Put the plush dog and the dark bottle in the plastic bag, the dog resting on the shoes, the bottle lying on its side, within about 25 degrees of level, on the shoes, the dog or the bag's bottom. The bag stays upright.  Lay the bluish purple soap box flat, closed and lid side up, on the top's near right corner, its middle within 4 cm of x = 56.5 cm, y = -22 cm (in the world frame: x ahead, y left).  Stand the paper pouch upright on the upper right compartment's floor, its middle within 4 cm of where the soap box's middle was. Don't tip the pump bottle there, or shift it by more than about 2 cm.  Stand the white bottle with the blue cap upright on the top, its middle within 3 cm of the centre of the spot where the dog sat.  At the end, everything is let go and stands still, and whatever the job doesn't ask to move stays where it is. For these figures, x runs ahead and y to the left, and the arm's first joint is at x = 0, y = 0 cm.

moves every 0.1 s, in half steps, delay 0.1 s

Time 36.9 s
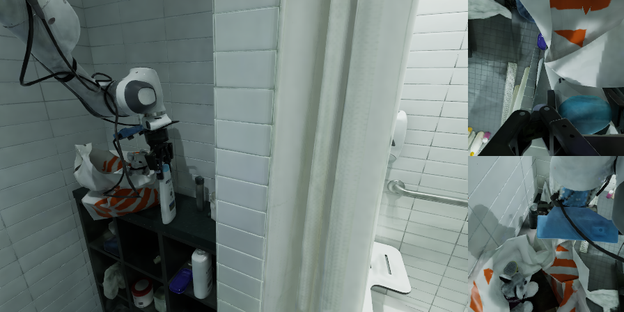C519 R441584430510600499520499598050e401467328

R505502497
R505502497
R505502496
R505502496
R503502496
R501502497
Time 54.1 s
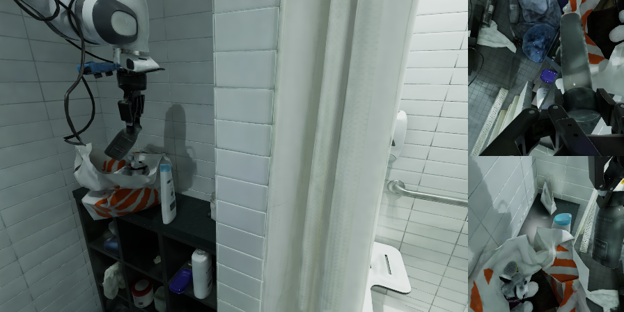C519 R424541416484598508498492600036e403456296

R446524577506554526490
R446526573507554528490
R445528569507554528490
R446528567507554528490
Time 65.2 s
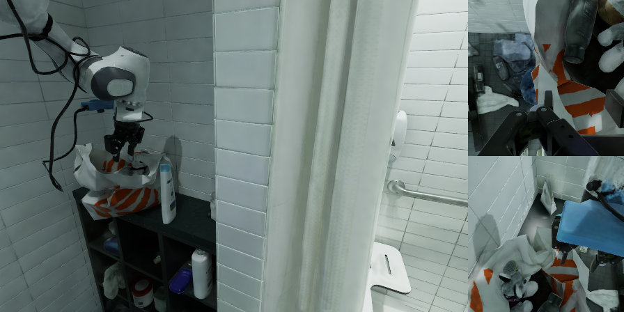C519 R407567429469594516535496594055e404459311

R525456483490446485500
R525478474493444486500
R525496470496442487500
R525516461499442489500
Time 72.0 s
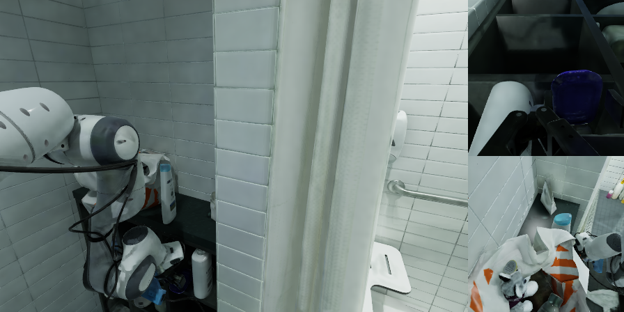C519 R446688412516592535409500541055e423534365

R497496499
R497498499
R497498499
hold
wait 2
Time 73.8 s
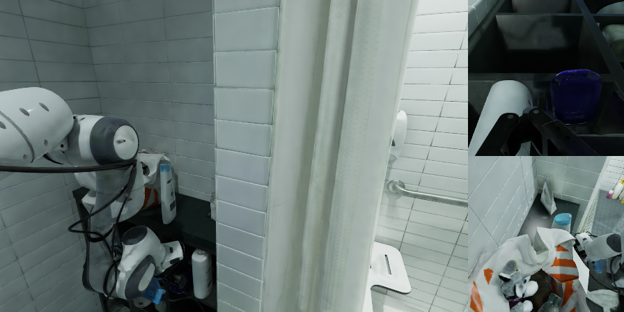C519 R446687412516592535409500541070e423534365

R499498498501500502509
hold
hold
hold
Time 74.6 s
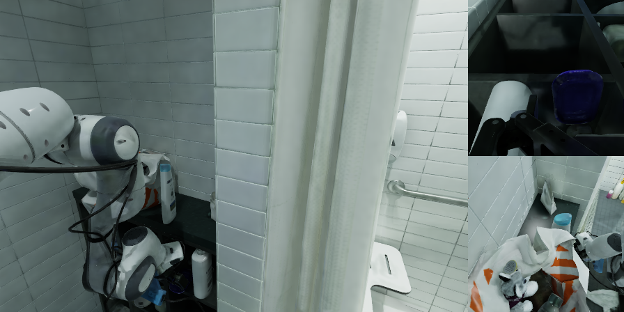C519 R446687412516592535409500541084e424534365

R495516504
R496532506
R498552510
R500568513502500499500
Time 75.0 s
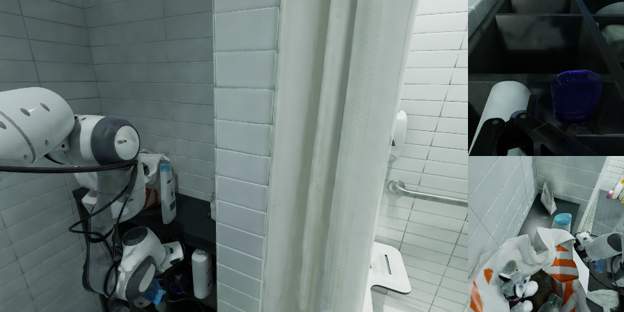C519 R446688412515592535409500540084e424535364

R501572515
R506570522504502498500
R509560527
R510552531505502497500
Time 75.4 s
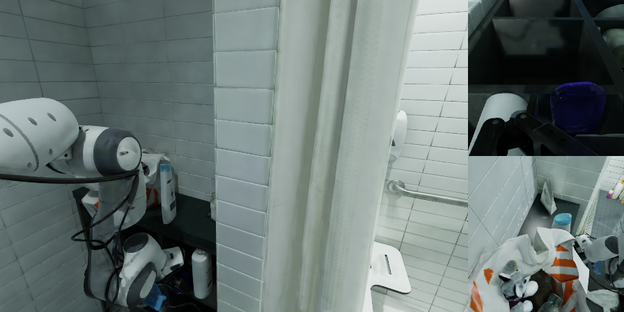C519 R445694412515592536408499540084e424540364

R510544529505500496500
R509538527505500496500
R510534526
R510530526505502496500
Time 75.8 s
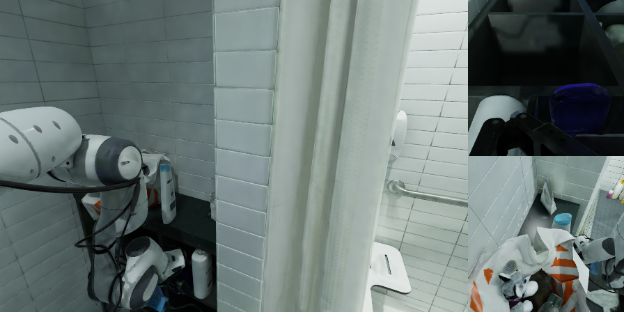C519 R446697415516591538408499540084e424545364

R513528527505502496500
R511526522
R510526515
R507524510
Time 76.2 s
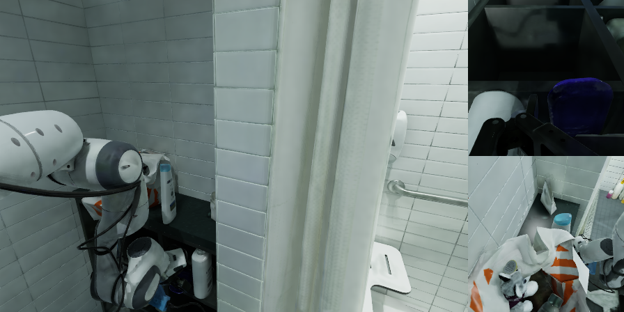C519 R447698418516591539408499540084e424547364

R506524508
R507524505
R507522505
R506520504
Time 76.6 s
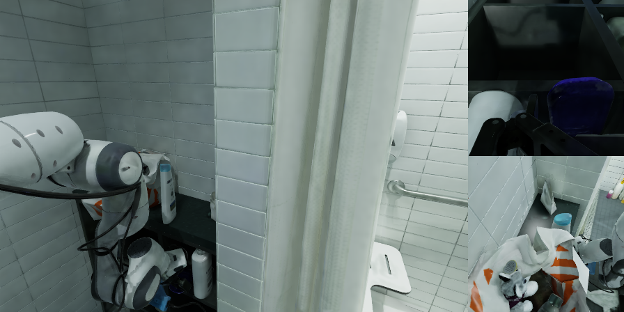C519 R447698418516590540408499540084e424548364

R504516503
R500510504
R499504503
hold
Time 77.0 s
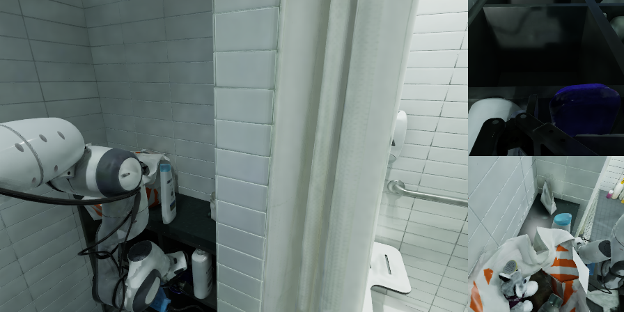C519 R448701419517590540409499542084e423551363

R502496499
R505496497
R505496496
R503496496
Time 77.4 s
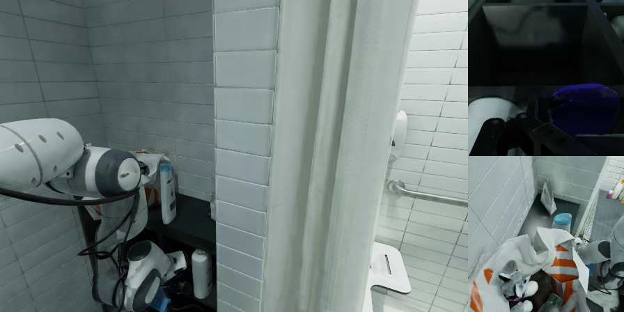C519 R448701419518590540409500541084e422551364

R499496498
R497496499
R497496499
R497496499
R497496499
R497496499
R497496499
R496496497
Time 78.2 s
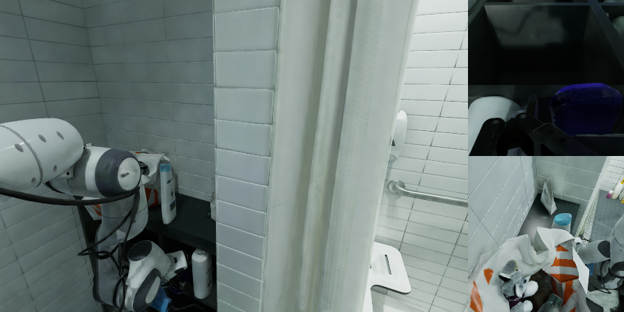C519 R448701419518590540409500541084e422551364

R496496497
R497498495
R497498495
R498500496
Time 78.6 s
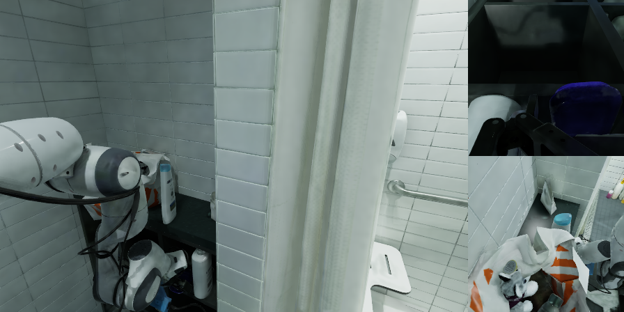C519 R448701419518590540409500541084e422551364

hold
hold
hold
hold
R498500501500500500460
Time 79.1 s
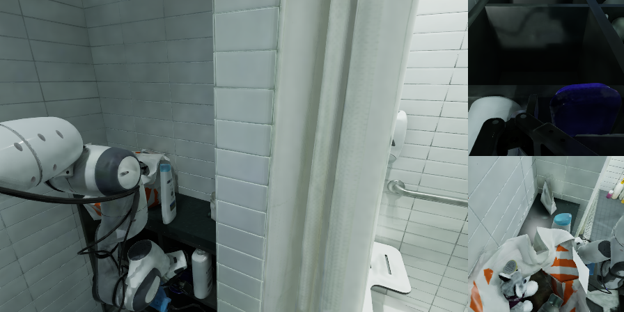C519 R448701419518590539409500541084e422550364

R498500501500500500460
R498500501500500500460
R500500500500500500460
R500500500500500500460
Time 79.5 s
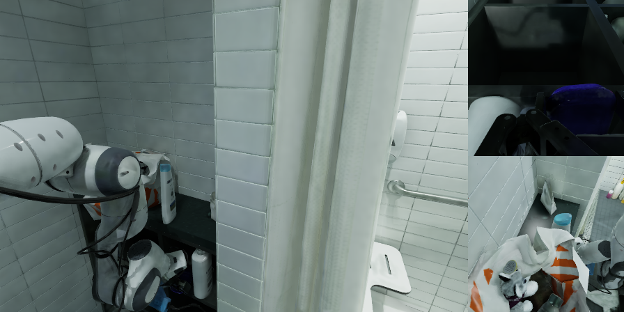C519 R448701419518590539409500541070e422550364

R500500500500500500460
R500500500500500500460
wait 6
R498480492498500501490
R494462483496500502490
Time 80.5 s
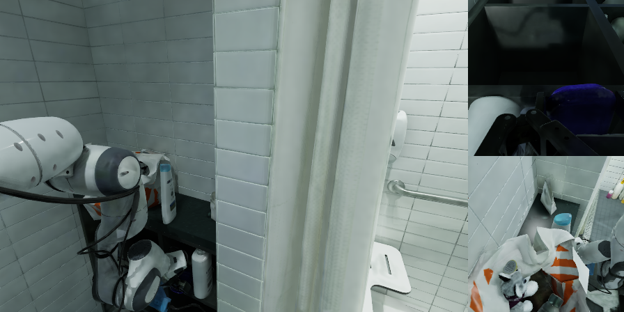C519 R448701419518590539409500541070e422549364

R481440456491500504490
R469420433486500507490
R457406407482500509490
R448398389478502511490
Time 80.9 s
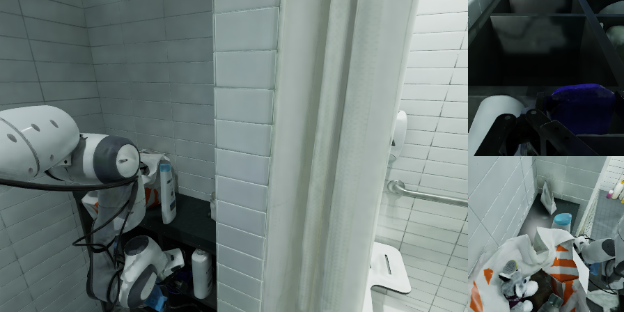C519 R445695413516592535409500541070e422542365

R456382388480504510490
R465368392482504509490
R487350415487508506490
R503338434492512506490
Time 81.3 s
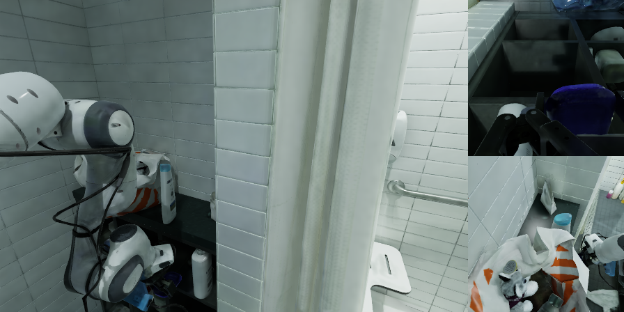C519 R439681398513595527409501541070e422524364

R519330453497514504490
R529326464501516502490
R533328468503518501490
R534328470503518501490
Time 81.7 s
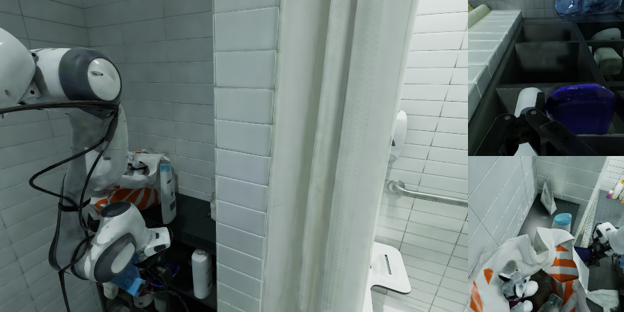C519 R440660392513596525411501545070e422501356

R536330474502518499490
R537328475504518498490
R547332486505520497490
R556334495509520496490
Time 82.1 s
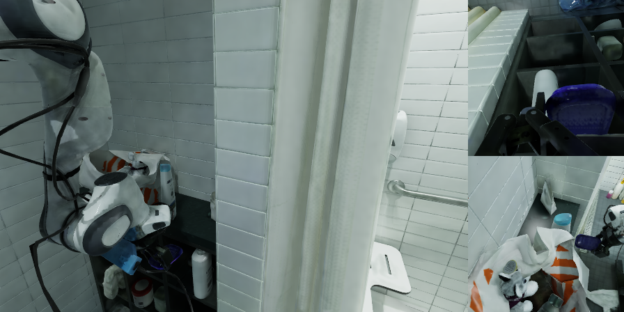C519 R445638388515596524414501551070e419481342

R570368515511518495490
R577402534512516492490
R577436545512514492490
R582470558512514492490
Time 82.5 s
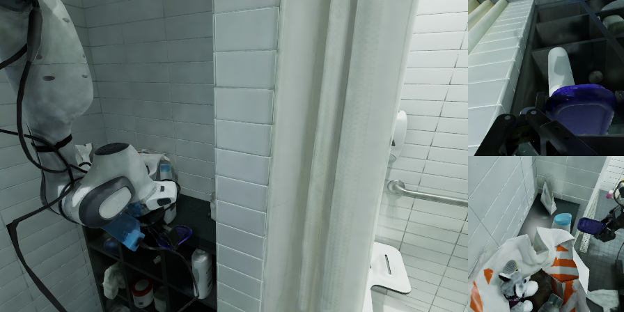C519 R453620388519595526419500558070e415468327

R588492571512512492490
R589504579513512489490
R595518581511512490490
R591528578511512490490
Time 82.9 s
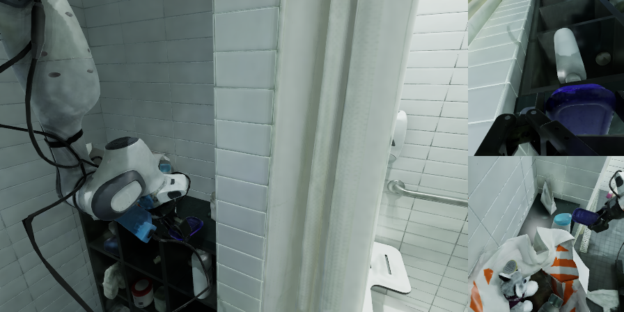C519 R461617393523593529421500562070e416469328

R584530572511510490490
R570526562512508492490
R558528552510508493490
R547528546511506495490
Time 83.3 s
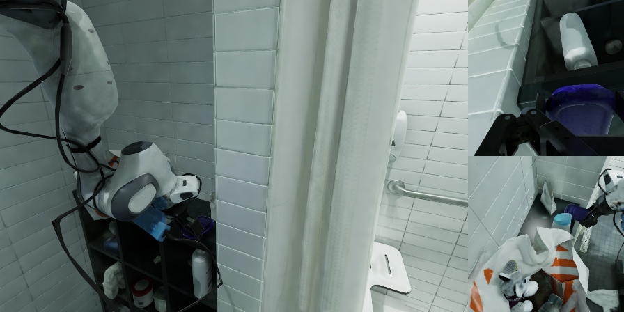C519 R469620399526592530423501563070e419473334

R539528543509506496490
R534526543509506496490
R532522542509506496490
R531520541510506497490
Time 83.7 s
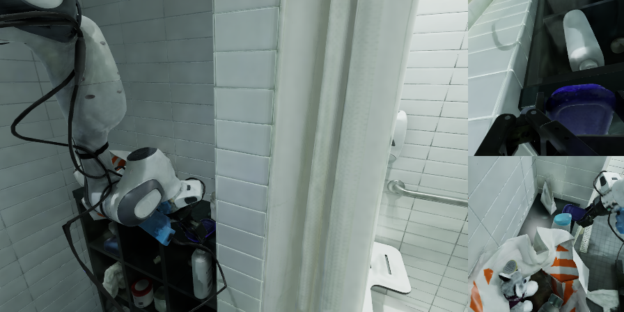C519 R471624400527592529423502564070e421477337

R528518540510506497490
R527520538510506497490
R527514538512506497490
R526510536512506497490
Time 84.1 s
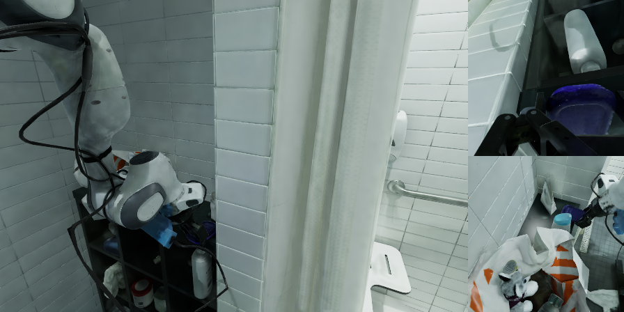C519 R472627401527592529423502564070e422479339

R523508533510506497490
R522506532508506498490
R522506532508506498490
R520506528508504498490
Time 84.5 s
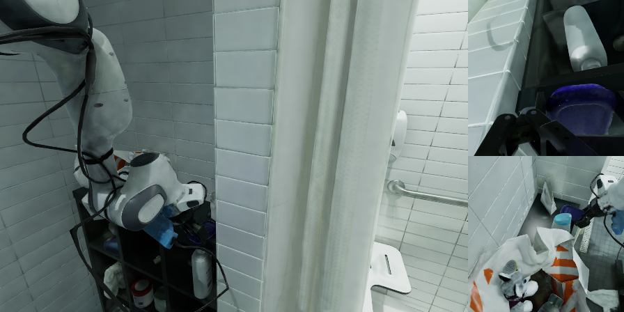C519 R473627402528591531424501565070e423480340

R516504519506502499490
R507502510
hold
R497502499
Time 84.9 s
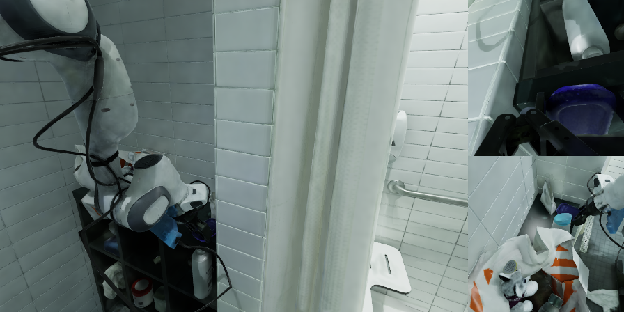C519 R475628406529590533425500566070e425482342

R494502496
R494502496
R494502496
R496502495
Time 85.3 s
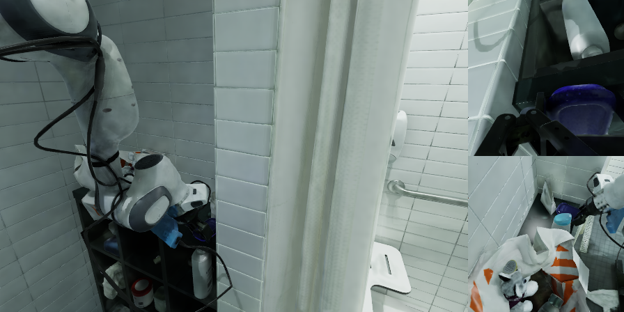C519 R475628406529590534425500566070e425482342

R496502495
R496502495
R496502495498500501514
R496502495498500501511
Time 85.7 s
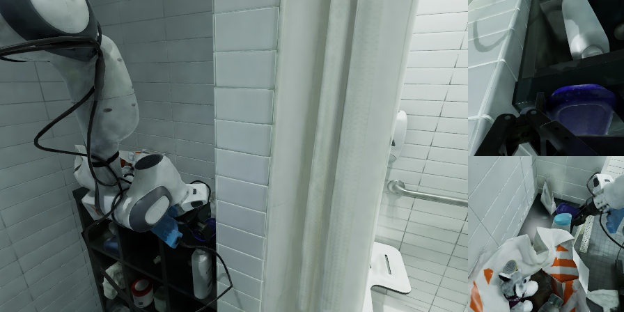C519 R475628406529590534425500566070e425482342

R496502495498500501511
R497500495
R501496497
R502492499
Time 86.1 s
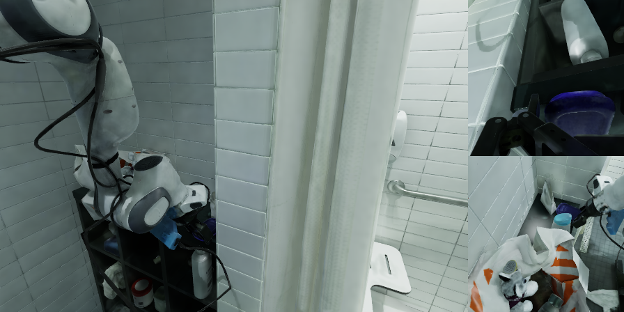C519 R474629405528590533424500565081e425483342

R503492501
R503492501
R503492501
R503492501
R502492499
R502494499
R501496497
R496478491
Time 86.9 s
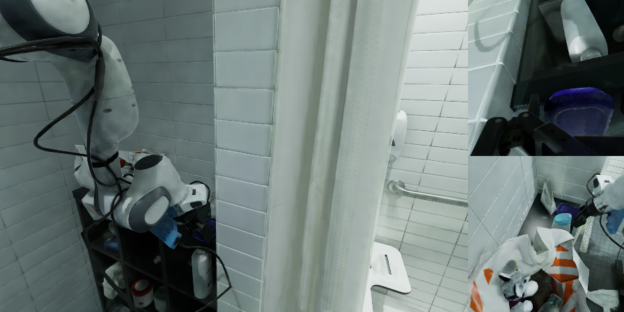C519 R475628406528590533424499566081e425482341

R489460486
R483436493500504500500
R481418498500508500500
R490414525500518500500
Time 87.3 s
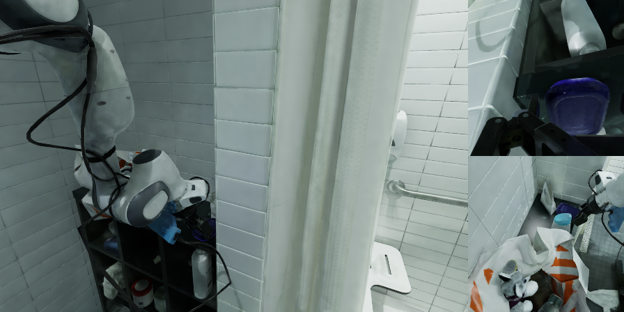C519 R475623405529590533425500566081e422479339

R499416547501524502500
R506424568501528502500
R516432583501530502500
R524446582500530500500
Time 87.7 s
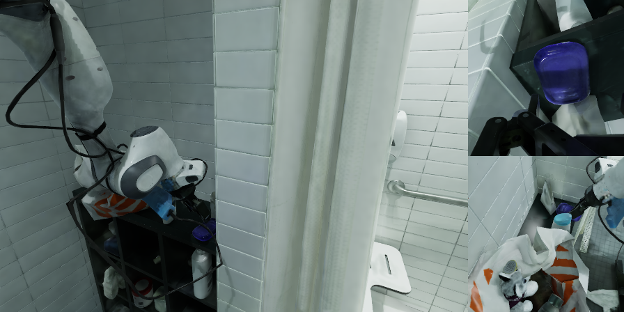C519 R474610411531590529433499574081e410473335

R527456578502526499500
R527478556501518497500
R526498536500510496500
R523512520499506494500
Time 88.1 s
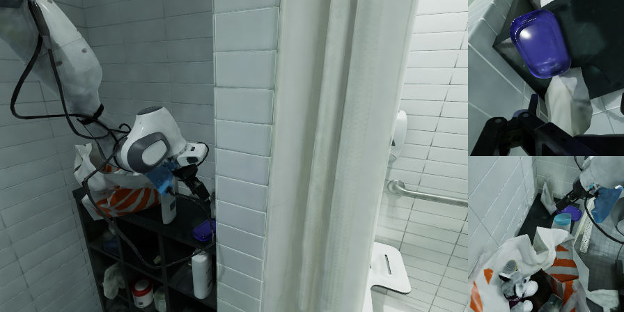C519 R475601420532591526442497581081e402472336

R520516515499504494500
R516516514499502494500
R513512518
R511510517
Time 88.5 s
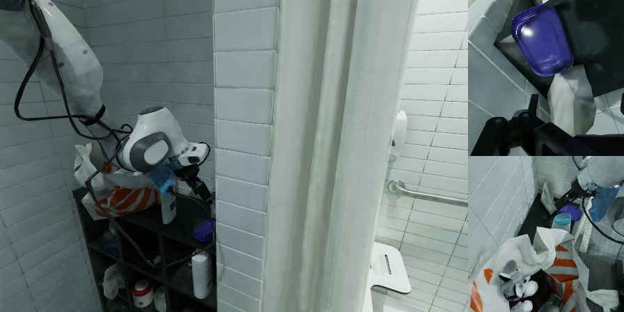C519 R476602420533591525443498582081e401473337

R508508512
R507504505
R505500502
R504496500
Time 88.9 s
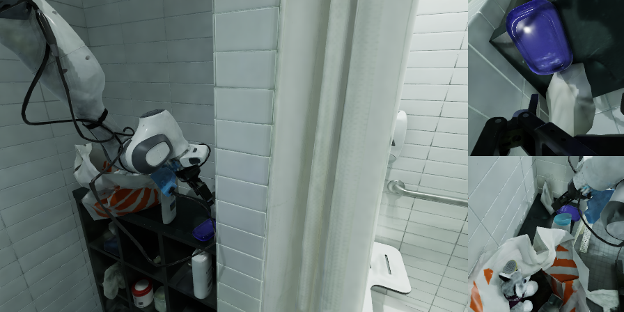C519 R477604422535591524443500582081e400476340

R502494499
R499496498
R496496497
R496498497
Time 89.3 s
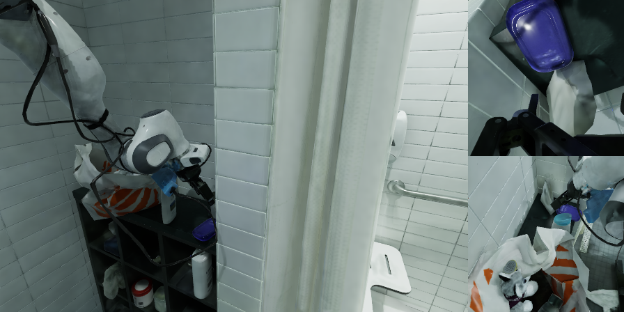C519 R478603422536590525444500583081e400476340

R496498495
R496498495
R496498495
R496498495
R496498495
R496498495
R496498495
R496498497
R496498497
hold
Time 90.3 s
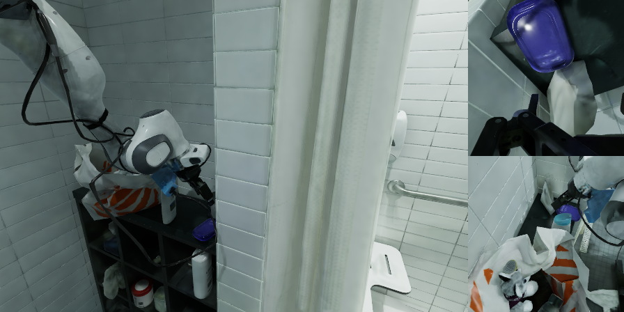C519 R478603422536590525444500583081e400476340

hold
hold
hold
hold
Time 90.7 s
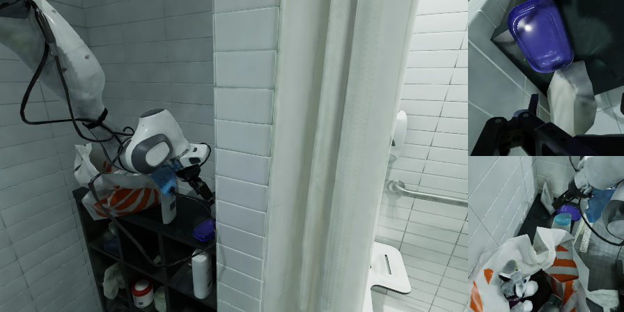C519 R478603422535590525444499583081e400475339

R507512510
R518520518
R528530526
R543538533
R544534530
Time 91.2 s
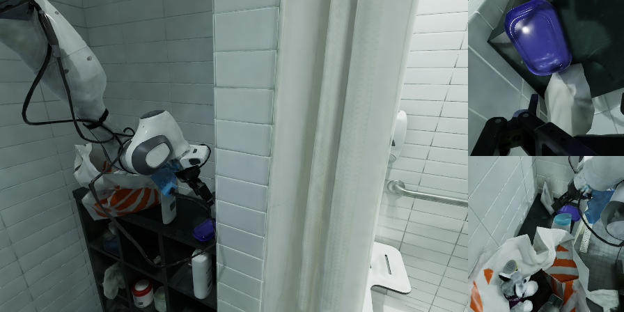C519 R477604422534591525443499582081e401476340

R544536532
R541536534499500498500
R536536533
R533532531
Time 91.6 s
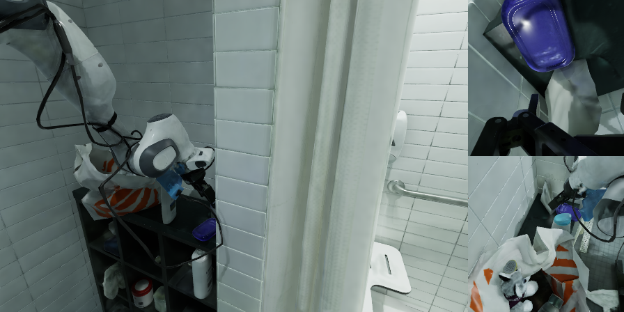C519 R481607425534591525442499582081e404478343

R531532527
R528530526
R528530526
R530530525
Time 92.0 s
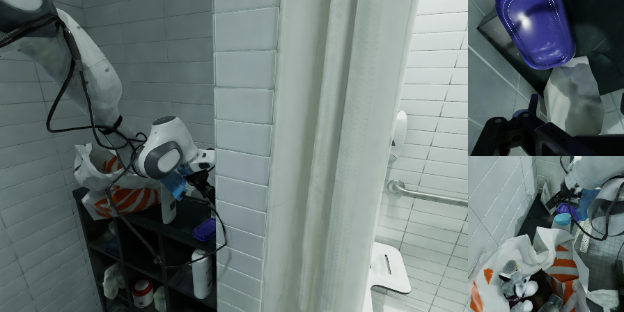C519 R483609427534590525442499581081e406480345

R530532525
R528530522
R522526518
R519522517
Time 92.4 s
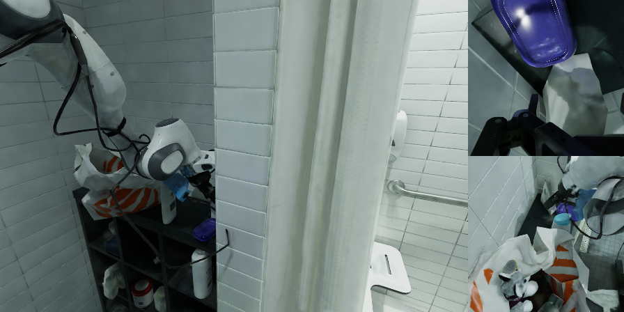C519 R485610428534590525442499581081e407482346

R516520514
R516518514
R517520512
R516518510
